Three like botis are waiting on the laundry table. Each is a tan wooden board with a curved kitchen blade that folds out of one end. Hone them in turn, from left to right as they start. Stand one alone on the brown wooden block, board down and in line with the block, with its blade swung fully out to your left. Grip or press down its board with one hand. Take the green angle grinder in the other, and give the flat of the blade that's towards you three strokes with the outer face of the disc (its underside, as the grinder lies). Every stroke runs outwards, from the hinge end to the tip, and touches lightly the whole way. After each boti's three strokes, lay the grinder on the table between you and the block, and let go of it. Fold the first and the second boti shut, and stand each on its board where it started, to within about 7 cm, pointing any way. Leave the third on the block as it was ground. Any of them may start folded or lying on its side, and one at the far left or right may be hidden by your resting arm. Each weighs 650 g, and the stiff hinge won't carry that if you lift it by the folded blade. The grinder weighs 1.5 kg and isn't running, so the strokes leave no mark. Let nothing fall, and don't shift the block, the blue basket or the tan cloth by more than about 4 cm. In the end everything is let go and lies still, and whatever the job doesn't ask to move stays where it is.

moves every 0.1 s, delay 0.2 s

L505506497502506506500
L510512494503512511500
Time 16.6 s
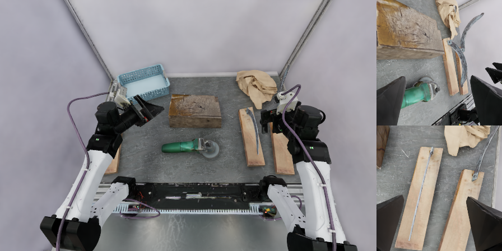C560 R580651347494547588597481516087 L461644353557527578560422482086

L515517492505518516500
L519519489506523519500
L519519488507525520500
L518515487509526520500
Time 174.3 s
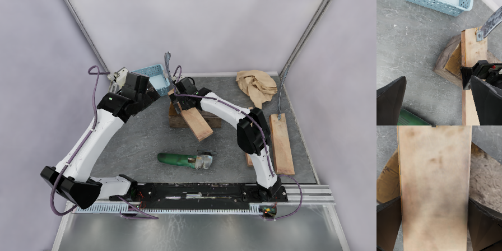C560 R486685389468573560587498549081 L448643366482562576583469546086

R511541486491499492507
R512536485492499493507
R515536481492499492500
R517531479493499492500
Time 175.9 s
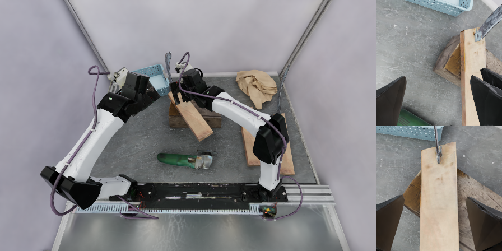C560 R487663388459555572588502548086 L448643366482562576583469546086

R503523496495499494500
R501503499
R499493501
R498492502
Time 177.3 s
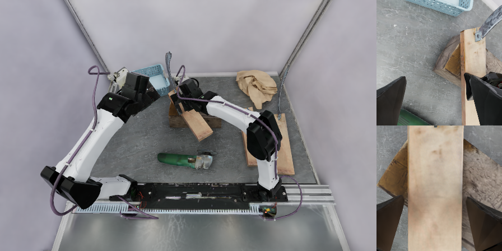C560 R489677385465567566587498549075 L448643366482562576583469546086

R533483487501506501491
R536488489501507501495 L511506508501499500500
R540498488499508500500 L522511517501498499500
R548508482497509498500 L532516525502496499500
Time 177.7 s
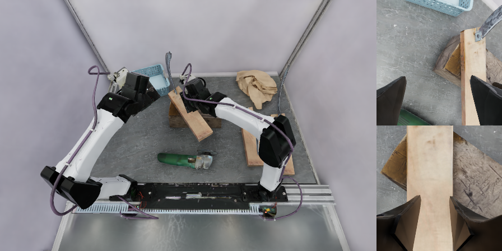C560 R495667380464562570588498547040 L448643367482562576583469546086

R539507486497508499500 L527514521502496498500
R538503486498508500500 L527511520503496497500
R540505484498507500500 L526507519505496497500
R547511479497508499500 L532511522504496497500
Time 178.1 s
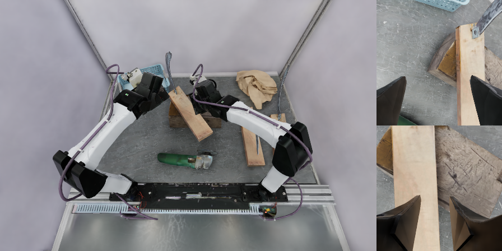C560 R507665374468562571590498543040 L458650372481563575584471546086

R538510485497507499500 L528511518503497497500
R537508485498507500500 L527514518502497498500
R538511484498508500500 L527512517503497498500
R547518479497509499500 L533513520504497498500
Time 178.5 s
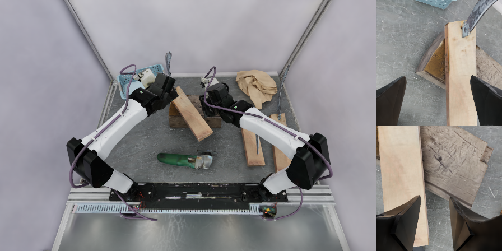C560 R516662370470561574592499539040 L466655377481563575584471546086

R538514484497508499500 L528512516503497498500
R537510484498507499500 L527514516502498498500
R538512483497507499500 L527514516502498498500
R546519477496508497500 L533515519503499498500
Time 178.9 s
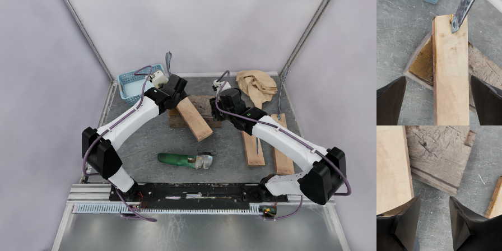C560 R528662364473559576594500533040 L476661381481563575584471546086

R539518480495507497500 L529514515502499498500
R538516479496507497500 L518518508
R539518478495507497500 L505518502501497499500
R546523474494508496500 L499520500501497499500
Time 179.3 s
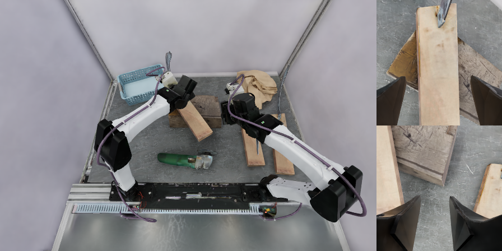C560 R537660359476556579596500528040 L484667385482563575585471544086

R538521478494506496500 L497523497
R536520479495506497500 L497518496
R536523478496506497500 L499510498
R541528475495506497500 L499506498
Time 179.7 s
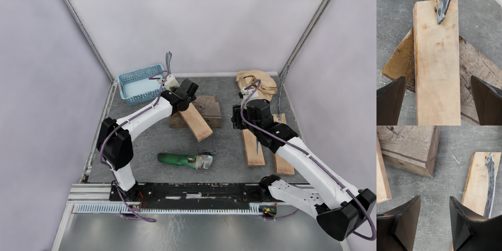C560 R549658353482554582598501521040 L484671385482563576584470545086

R542531472496506498500 L498507497
R539534473496506498500 L498508497
R534540474495505498500 L498508496
R522537481493503498500 L498507496
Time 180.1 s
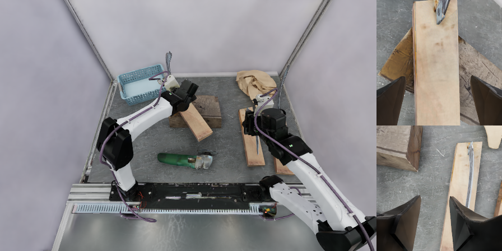C560 R563661344491549587599501510040 L484671386482562576584469545086

R517537485494502499500 L498506497
R513537489493502499500 L499503498
R513538489494503499500 L499502499
R511532491495503500500 L500502499
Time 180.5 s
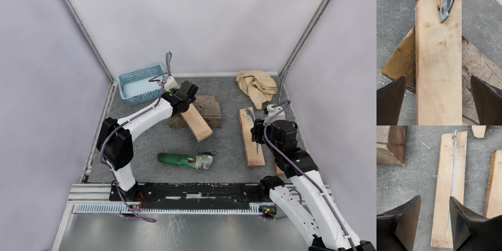C560 R569666340495549587600500506040 L483672385481562576583469546086

R508529493495502500500 L500502499
R508526495496502500500 L500502499
R506524496496501500500 L499502499
R505523496496501500500 L499502499
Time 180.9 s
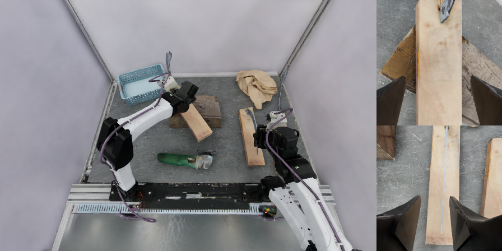C560 R573671338499548588600500501040 L484672385481562576583469546086

R504521496496501500500 L499502499
R504521497496501500500
R503520497496500500500
R502519498495500500500
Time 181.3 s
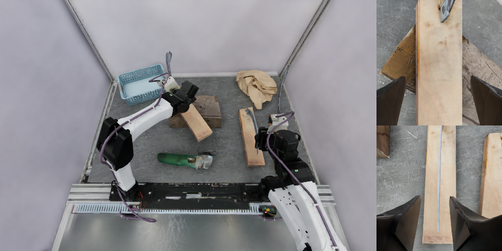C560 R575673337501548588600500499040 L483672385481562576583469546086

R500517499496499500500
R499516500495499500500
R499516500495499500500
R499516500495499500500
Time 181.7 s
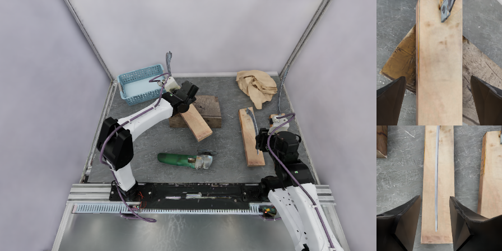C560 R575673336501547588600500498040 L483672385481562576583469546086

R499515499496499500500
R499511500497499500500
R499505500
hold
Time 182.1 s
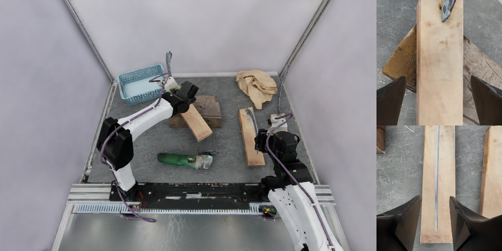C560 R575677336501551586600500499040 L483672385481562576583469546086

hold
hold
hold
hold
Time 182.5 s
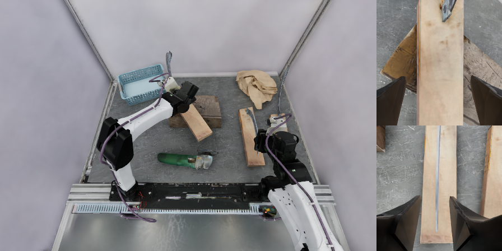C560 R575677336500551586600501499040 L483672385481562576583470546086

L502508500500502499500
L505515499499504498500
L507520501499504498500
L512516507500504496500
L516509512501504496500
L518506513500503496500
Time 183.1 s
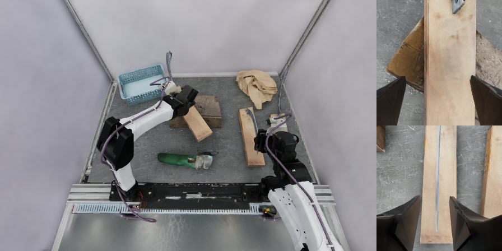C560 R575677336500551586600501499040 L483679383480565574584473547086

L517502511498503499500
L517495511497503501500
L513498508493503506500
L508501502490503511500
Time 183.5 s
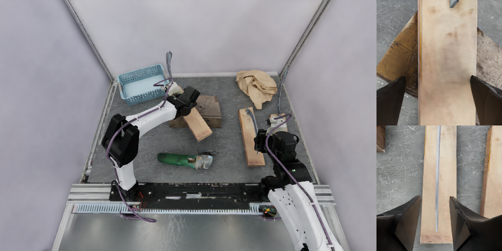C560 R575677336500551586600501499040 L486682386480566573585474547086

L505504499489503513500
L502506497489503514500
L500502497491502511500
L500502498493502509500
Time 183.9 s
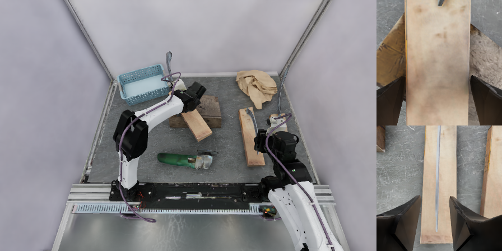C560 R575677336500551586600501499040 L488685388474570567587487547086

L500503499494502508500
L500503499495502507500
L500502499496501506500
L499501499497501504500
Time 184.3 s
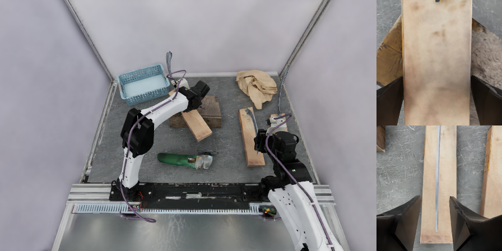C560 R575677336500551586600501499040 L488686388470571563588496547086

L499501499498501503500
hold
hold
L500500499498501502460
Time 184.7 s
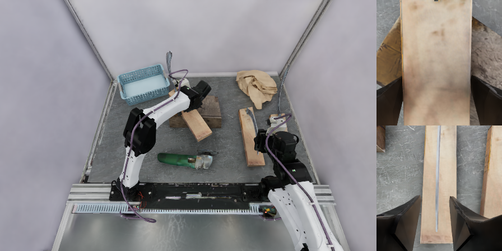C560 R575677336500551586600501499040 L489686388469571563588498547086

L500500500499501501460
L500501500499501501460
L500501500499501501460
L500501500499501501460
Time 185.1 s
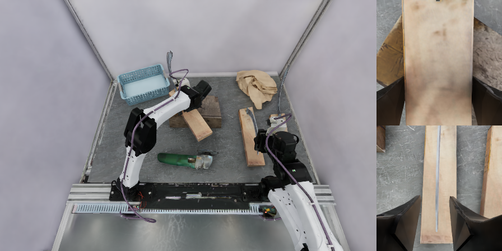C560 R575677336500551586600501499040 L488686388468572562588499547081

L500492500
L500483500
L500471500
L500460500
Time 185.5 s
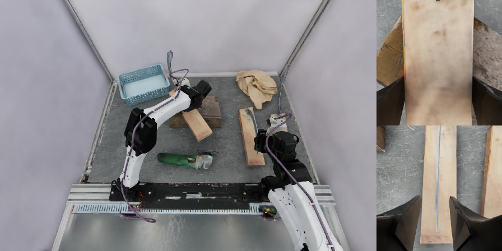C560 R575677336500551586600501499040 L488686388467572561589501546081

L500461500
L500464501504500497490
L500466504508499496490
L502467507509498495490
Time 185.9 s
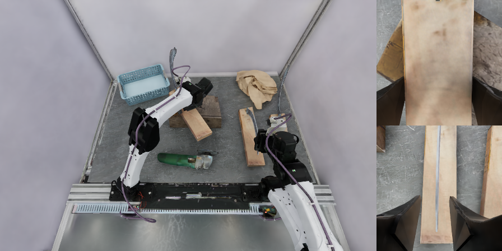C560 R575677336500551586600501499040 L488684386465575556589508544081

L501467507509498495490
L501467507509498495490
L502468508510498495490
L503470509510498494490
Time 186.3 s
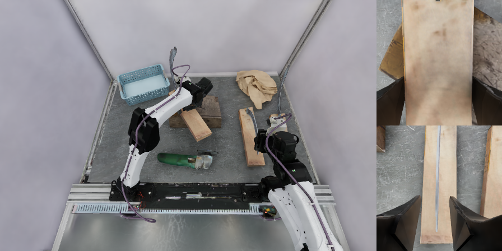C560 R575677336500551586600501499040 L488684385465575556589509544081

L503472508510498495490
L502474508509498495490
L502479507508498496490
L502486507507498497490
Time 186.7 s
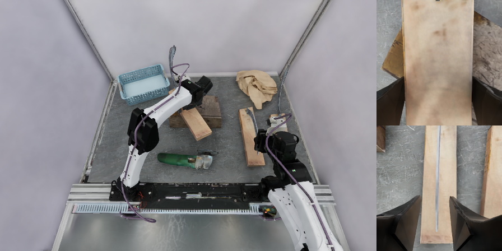C560 R575677336500551586600501499040 L488680386467575558589506544081

L501496505504499499490
L500504504
L500507502
L499508501
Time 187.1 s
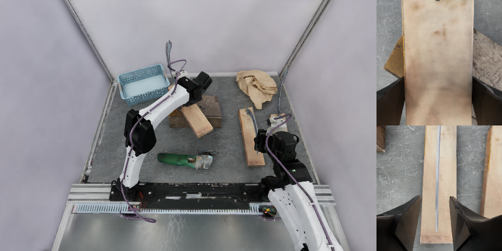C560 R575677336500551586600501499040 L489674387469572562589499545081

L499508500
L499508499
L498509499
L498509499
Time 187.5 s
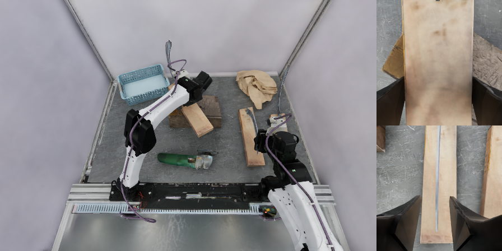C560 R575677336500551586600501499040 L489674388469572563589498546081

L498508499
L499508498
L499506499
L499506499
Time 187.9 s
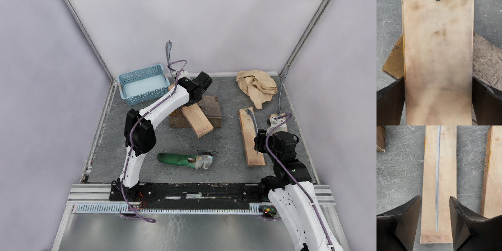C560 R575677336500551586600501499040 L489674388469572562589499546081

L499505499
L499505499
L500504500
L500503500
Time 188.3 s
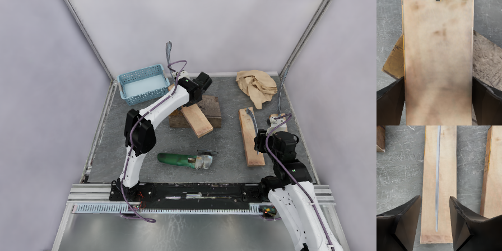C560 R575677336500551586600501499040 L488675387469572562589499546081

L500502500
hold
L486502498498501500490
L471501497497503500490
L459499494496505499490
L462485496498505497490
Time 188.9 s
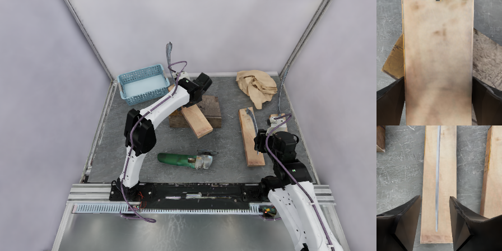C560 R575677336500551586600501499040 L487680387467573560589503545081

L465469499503506492490
L465471496503507492490
L465480492501509491490
L476483494500509492490
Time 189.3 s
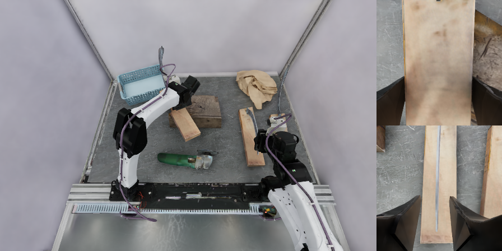C560 R575677336500551586600501499040 L470681385466574558590508543081

L477486497501509491490
L478488498503510491490
L473490494503511491490
L479487496503510491490
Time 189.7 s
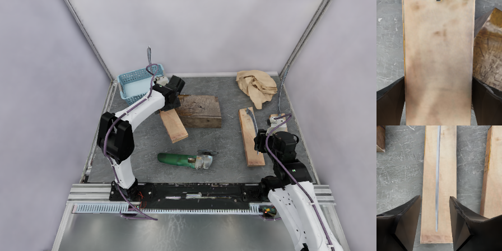C560 R575677336500551586600501499040 L460682383468576556591509540081

L479486499505510491490
L481487502507511490490
L477492499506512490490
L482491500506511491490
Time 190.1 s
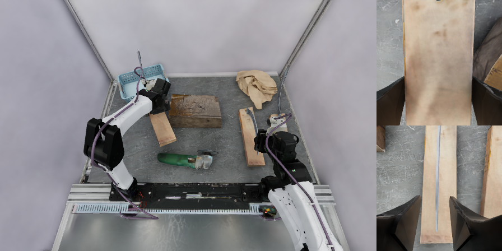C560 R575677336500551586600501499040 L446684378471578555593509535081

L482491502507511491490
L484492503509513491490
L480495502509514490490
L486492504509512491490
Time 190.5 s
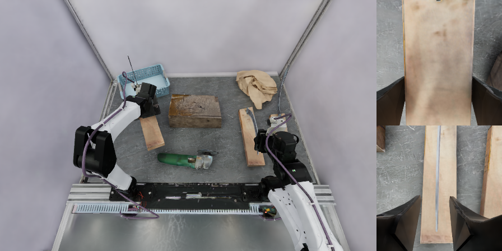C560 R575677336500551586600501499040 L436686375474580554594509532081

L485492506510512492490
L487494508512514492490
L483497506512515491490
L487494507512513492490
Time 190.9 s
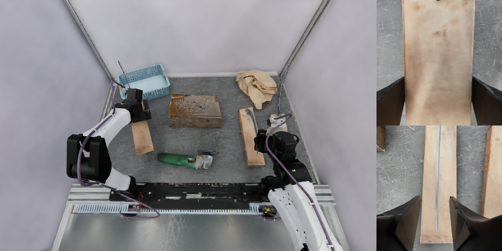C560 R575677336500551586600501499040 L426690371477581554596509528081

L486493509513513493490
L487493511514515493490
L483495510515517493490
L487492512515514493490
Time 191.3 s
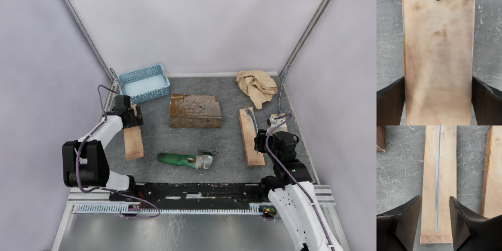C560 R575677336500551586600501499040 L415695366480582554597508525081

L486493512515515494490
L487493513517516495490
L485493512518517495490
L487490514517515496490
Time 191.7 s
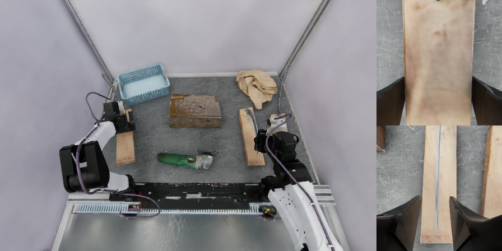C560 R575677336500551586600501499040 L406701362483583554598506521081

L489487516518515497490
L495485520519516497490
L496487519518516496490
L497487517517514496490
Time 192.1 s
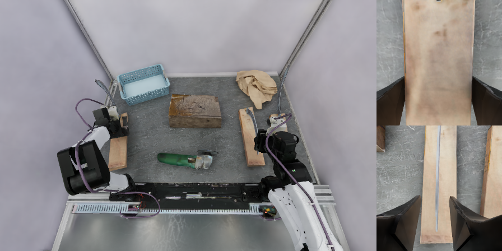C560 R575677336500551586600501499040 L397704358484581556598506519081

L498486519516514497490
L502487519516513497490
L504487520516513496490
L505487520516513496490
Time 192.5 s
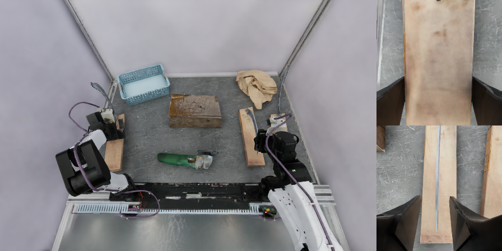C560 R575677336500551586600501499040 L393705356485580558598506516081

L504487520515512495490
L504488520515512496490
L506488521514511496490
L508488522514511495490
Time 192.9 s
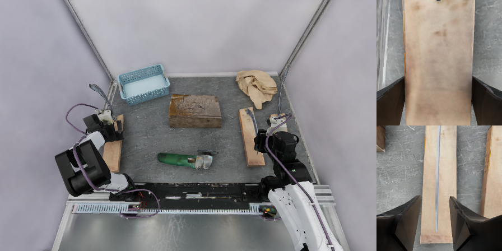C560 R575677336500551586600501499040 L390706355486579560599506515081

L511487523514511495490
L511487524514511495490
L511487524514511495490
L511487523514511495490
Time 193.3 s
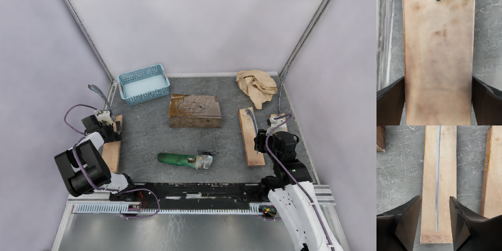C560 R575677336500551586600501499040 L389706354486579560599507514081

L511488522513510495490
L512489520512509495490
L512491516509508495490
L512494512507507495490
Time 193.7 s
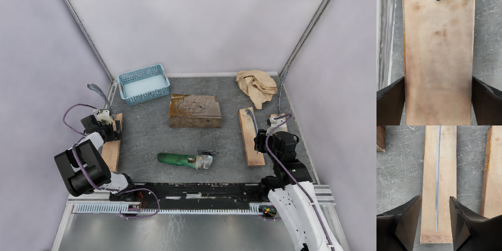C560 R575677336500551586600501499040 L390704358489575566599505511081

L511496508505506495490
L509498505503505496490
L507499503502503497490
L504500501
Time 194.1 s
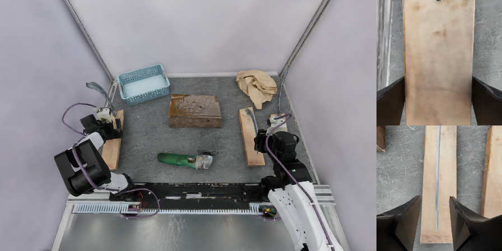C560 R575677336500551586600501499040 L391703360494572569600502507081

L502500500
hold
hold
hold
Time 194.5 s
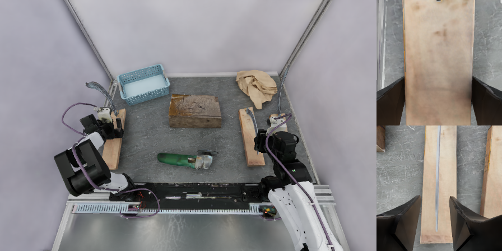C560 R575677336500551586600501499040 L392703360496571570600501505081

L500508499
L500515499
L500519499
L500520500
L498514502
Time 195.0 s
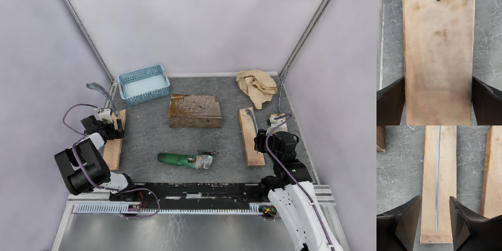C560 R575677336500551586600501499040 L393706360497572569600500505081

L496508504
L499509500499499500490
L502514493496499498490
L505518487493499497514
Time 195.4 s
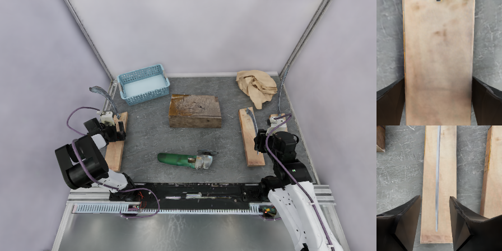C560 R575677336500551586600501499040 L393709360496571570600500505081

L507522483491498496507
L507517481492498496507
L509515477491498495500
L510506473493498495500
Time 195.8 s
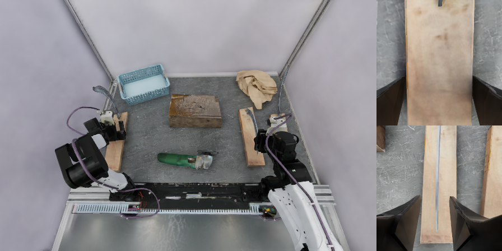C560 R575677336500551586600501499040 L392708362496569572600501504086

L509495472496498496500
L506481476501498498500
L503474481503499499500
L505491481498499497500
